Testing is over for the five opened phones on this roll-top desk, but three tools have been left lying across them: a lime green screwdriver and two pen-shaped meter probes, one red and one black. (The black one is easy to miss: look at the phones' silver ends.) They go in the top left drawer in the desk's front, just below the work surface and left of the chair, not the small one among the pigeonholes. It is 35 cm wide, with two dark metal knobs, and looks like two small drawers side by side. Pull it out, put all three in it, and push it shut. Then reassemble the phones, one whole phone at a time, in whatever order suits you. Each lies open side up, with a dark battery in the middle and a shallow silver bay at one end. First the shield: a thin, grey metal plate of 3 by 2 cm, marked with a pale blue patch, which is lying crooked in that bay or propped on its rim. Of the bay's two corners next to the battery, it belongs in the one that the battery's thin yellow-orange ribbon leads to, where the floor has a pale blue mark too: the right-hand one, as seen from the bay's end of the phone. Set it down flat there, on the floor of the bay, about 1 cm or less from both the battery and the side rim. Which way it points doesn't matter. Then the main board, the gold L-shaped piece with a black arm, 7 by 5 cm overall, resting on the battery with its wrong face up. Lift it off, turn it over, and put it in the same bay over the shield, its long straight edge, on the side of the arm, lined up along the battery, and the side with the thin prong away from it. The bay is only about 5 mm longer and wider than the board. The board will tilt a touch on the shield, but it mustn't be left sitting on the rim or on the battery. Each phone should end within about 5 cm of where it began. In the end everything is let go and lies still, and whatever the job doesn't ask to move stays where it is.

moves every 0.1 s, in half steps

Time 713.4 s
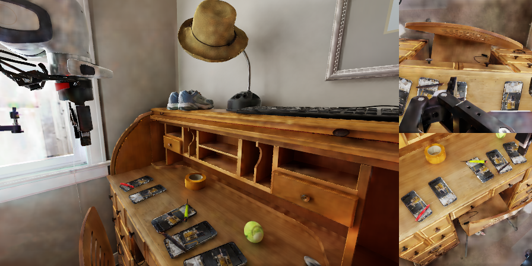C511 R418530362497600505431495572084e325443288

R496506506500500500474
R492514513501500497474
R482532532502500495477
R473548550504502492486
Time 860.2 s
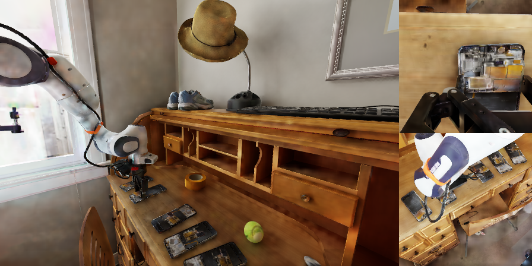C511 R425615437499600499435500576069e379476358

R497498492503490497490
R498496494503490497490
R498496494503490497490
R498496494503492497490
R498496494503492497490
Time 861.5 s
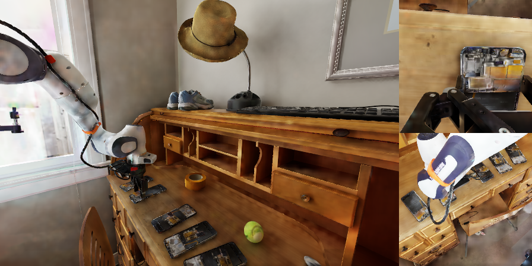C511 R425614436500600501432499573069e379475356

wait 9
R503502501
R503504501500504500490
R503504503
R503506503
R501508504
R501508504500506500490
R501508504
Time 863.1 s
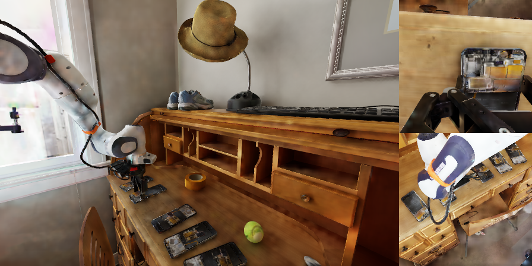C511 R425614436500600501432499573069e379475356

R501508504
R501508504
R501508504
R501508504
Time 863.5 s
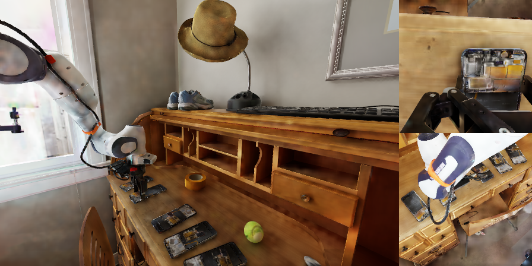C511 R425615436500600500433500574069e379475357

R502506506
R503504508
R501500508
R500500506
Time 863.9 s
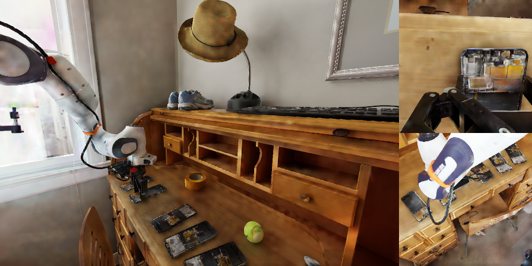C511 R425615436500600500434500575069e379476357

R499500504
hold
hold
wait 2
R500498500500500500514
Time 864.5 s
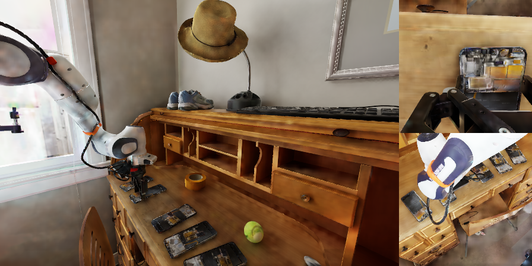C511 R425615437500600501434500575069e379476357

R500498500500498500509
R500498500500498500509
hold
R499496498
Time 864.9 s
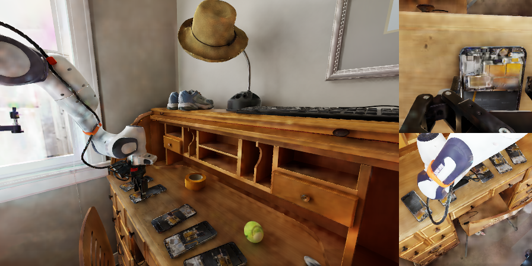C511 R425615437500600501434500575078e379476357

R499492498
R503478501
R506462504
R508456504
R504450501
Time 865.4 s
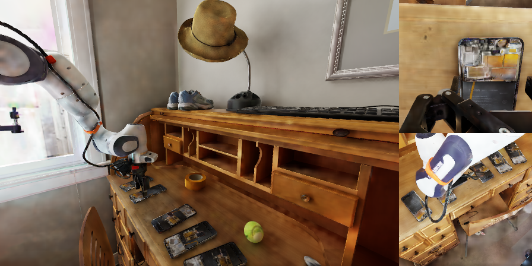C511 R427613439501600502434499575078e379475357

R501460496
R495470491
R492480488
R491486486
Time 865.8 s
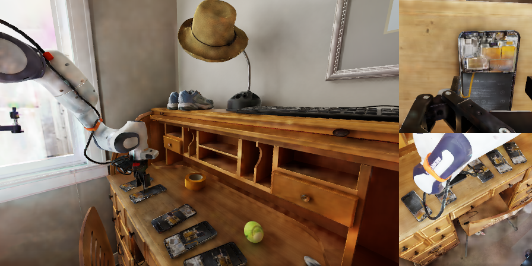C511 R428610440502600502434499575078e378474356

R491488486
R491488486
R492488490
R493488492
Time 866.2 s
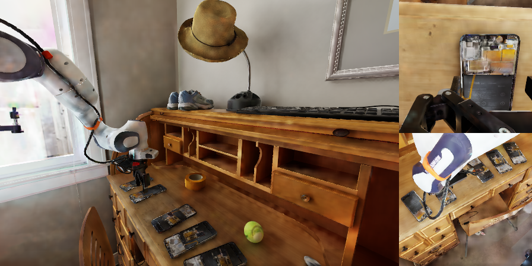C511 R427609439500600501433500575078e378474356

R494492494
R494498496
R496502495
R499504496
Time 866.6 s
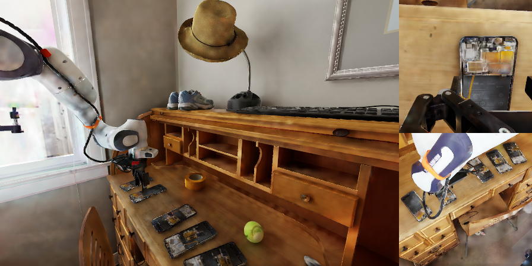C511 R427608438500600500433500574078e378473356

hold
hold
hold
hold
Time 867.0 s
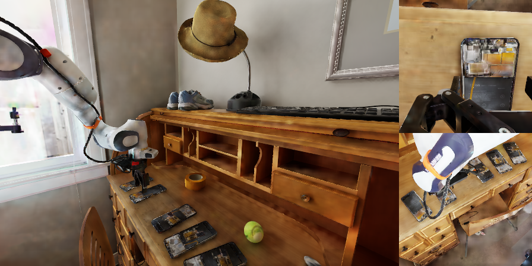C511 R427608438500600500433500574078e378473355

hold
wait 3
R503502503500500500460
R505502507500500500460
R508506512500500500460
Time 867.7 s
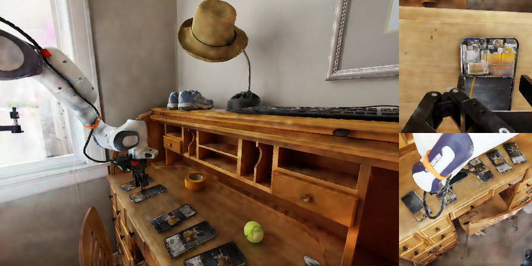C511 R427608438500600500433500574062e378473355

R512510517500498500460
R516516522500498500460
R517522526500498500460
R517530524500498500461
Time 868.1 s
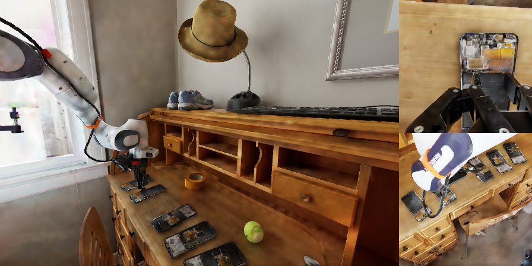C511 R428608439500600501433499574027e378474356

R514534523498498501469
R511536519498498501478
R510534518498498501486
R509530514497498499495
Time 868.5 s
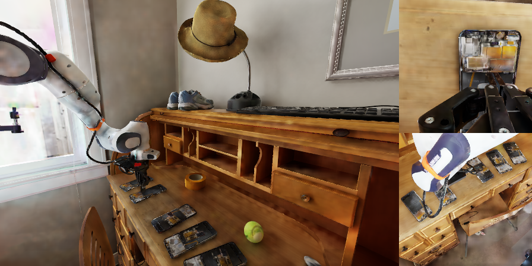C511 R428611440499600501432499574000e379476357

R509528514
R509524514
R509520514
R509518514
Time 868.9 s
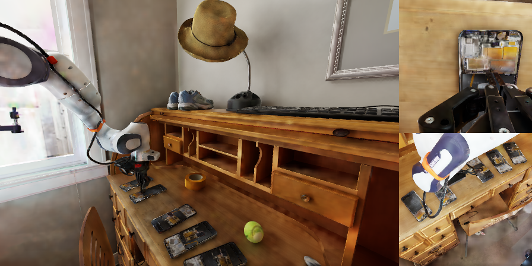C511 R428612440499600501432499574000e380477357

R508518512
R508518512
R508518512
R508516510
R507512508
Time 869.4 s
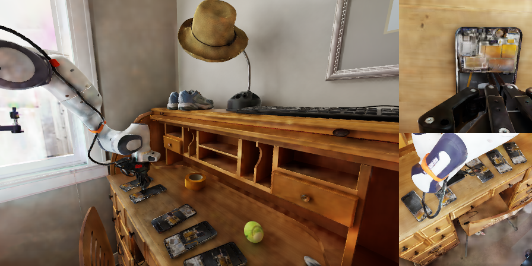C511 R428613442499600501432499573000e380478358

R507506502
R508502497
R504500494
R502500493
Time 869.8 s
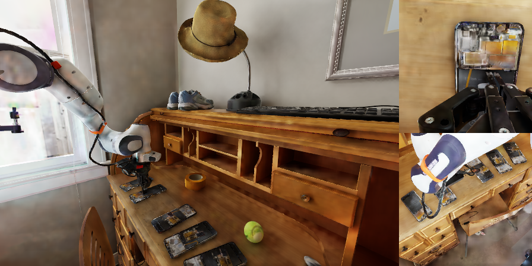C511 R429614442500600501431499573000e380479359

R500500494
R500500494
R500500494
R500500494
R500500494
R498500494
R498500494
R498500494
R498500494
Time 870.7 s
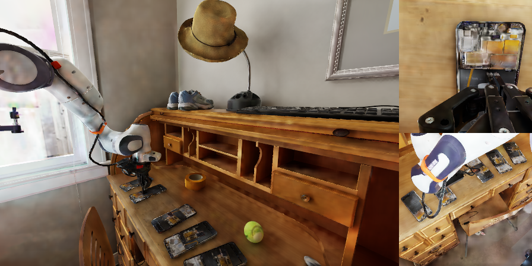C511 R429614442500600500432500573000e380479359

R495500493
R495500493
R493500492
R493500492
R492500490
R490500491
R490500491
R490500491
R490500491
R490502491
R492502494
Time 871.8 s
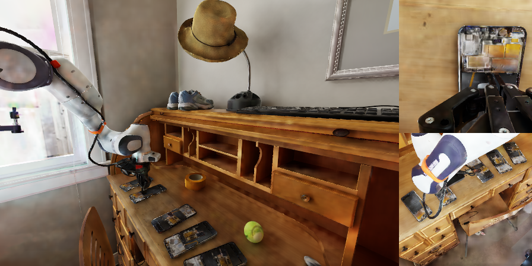C511 R429614441500600499432501573000e380479359

R495502498
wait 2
R499502504
R499502504
R499502504
R499500504
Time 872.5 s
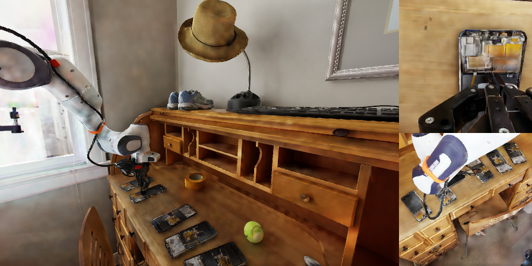C511 R428614440500600499432501573000e380478359

R499500504
R499500504
R499500504
R500498506503502501540
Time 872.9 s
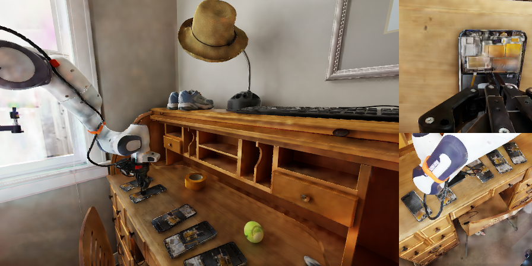C511 R428614440500600499432501573002e380478359

R500496506503502501540
R502486506503500501540
R504474505503498501539
R524460496503488501531
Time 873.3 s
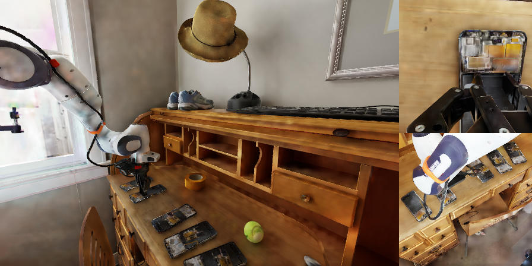C511 R428614440500600499432501573032e380478358

R543446485503476501523
R582440463503456501515
R613436441501440502506
R637442425499426503500
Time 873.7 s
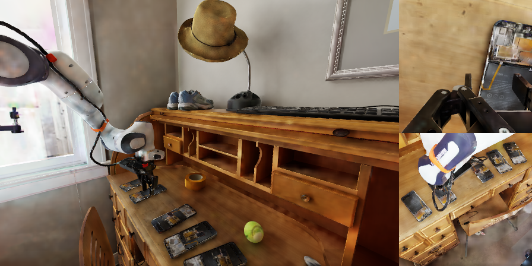C511 R438610434501600500419501558051e383476354

R648448421499420503500
R651460422499416504500
R651472428501414504500
R653490434501412504500
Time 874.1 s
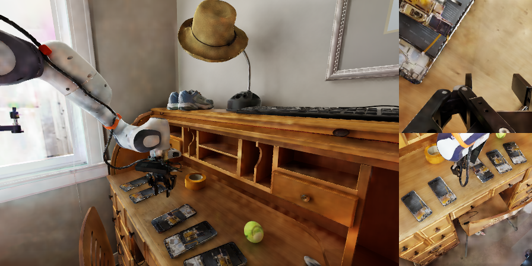C511 R459605420501600499402501522050e391477345

R654506438501412504500
R646514445501418504500
R638516452504424505500
R610510470504442505500
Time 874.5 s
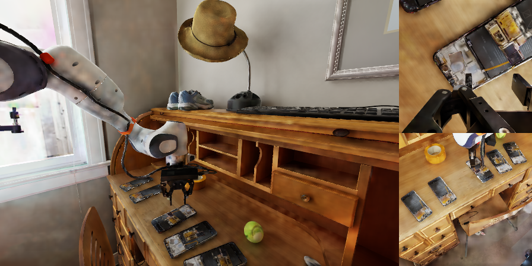C511 R478608408501600498402501483050e400484340

R587504482503456503500
R559496498503472503500
R539490508503482503500
R525486512503490503500
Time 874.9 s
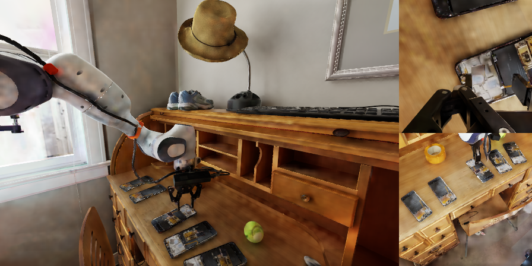C511 R484610406500600499405500470050e403489339

R522484509503494503500
R523484505503494501500
R522484503
R522486503
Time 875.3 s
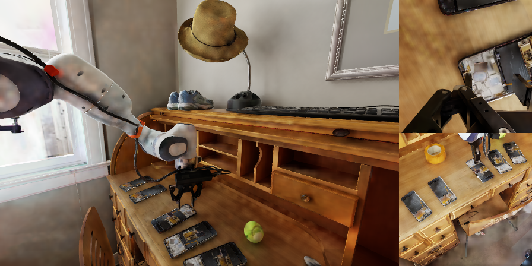C511 R485609407500600499405500468050e404490339

R518490502
R511494502
R503500503
hold
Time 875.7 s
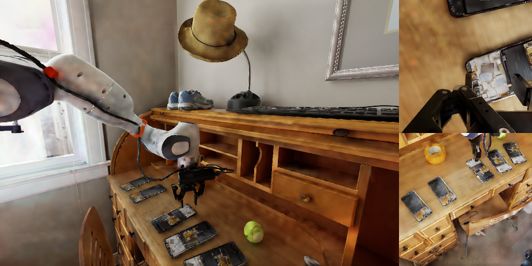C511 R487608407500600500406500467050e405491338

R496502501
hold
hold
hold
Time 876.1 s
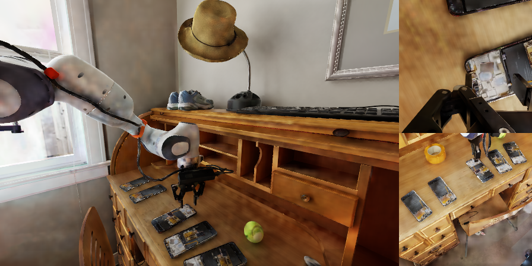C511 R487608407499600500406499467050e405492338

R501504496500506500478
R502512493500512500478
R503524490500518500481
R504534488500522500490
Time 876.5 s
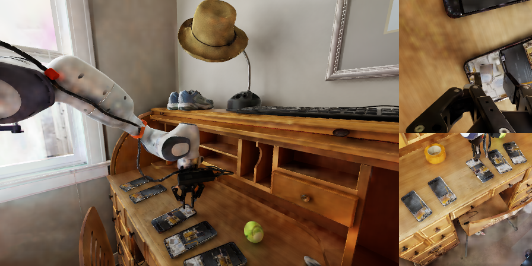C511 R487609407499600500405499469030e405492338

R506532492500518500500
R507526495501514497500
R509516501501510497500
R510508503503508497500
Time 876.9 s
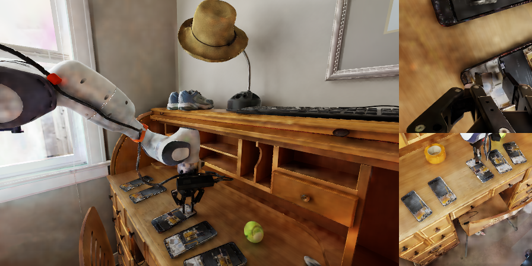C511 R486613405498600499403498474028e406494338

R510504505503508497500
R508502506503506497500
R508502504503506497500
R508504504501506497500
R505504502501506497500
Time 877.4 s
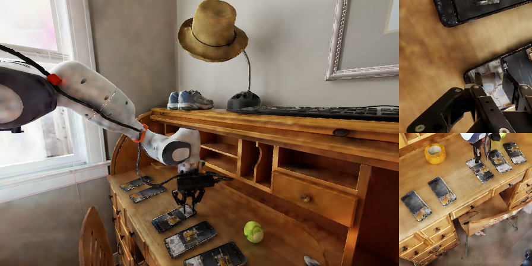C511 R487613405499600500403499475028e406494338

R501504504
R499502504
R498500505
R497498503
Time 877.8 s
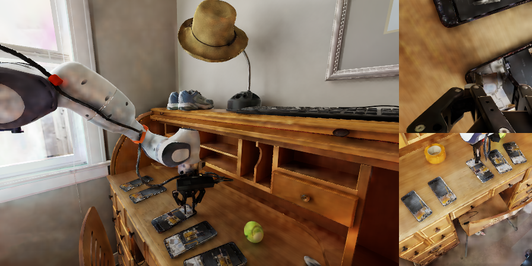C511 R488614405500600500403500477028e406494339

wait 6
R499500498
hold
R499502498
R499504498
R499506498
R499508498
R499508498
R498510501
R498510501
R498510501
R498508501
R498508501
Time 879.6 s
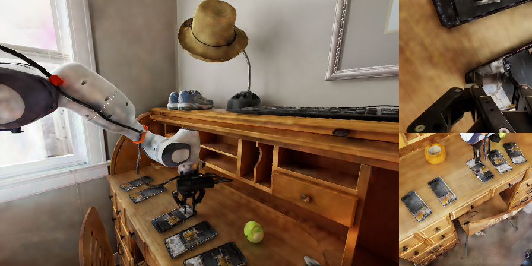C511 R488614405499600500403499477028e406495339

R500508500
R501506502
hold
hold
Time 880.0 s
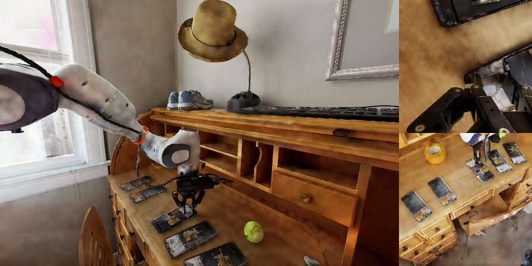C511 R487615405499600500403499477028e406495339

hold
R503500501500500500472
R503500501500500500472
R500500500500500500475
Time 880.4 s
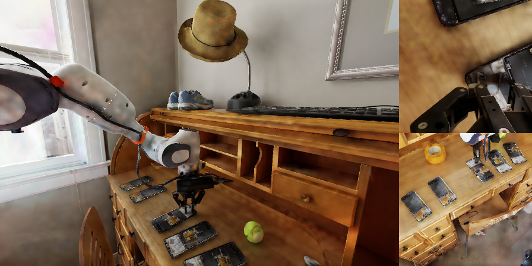C511 R488615405500600500403500477020e406495339

R500500500500500500481
R500500500500500500481
R500500500500500500481
R500496500
R500492500
R500480500
R500466500
R492460503500488500490
R480456505498476501490
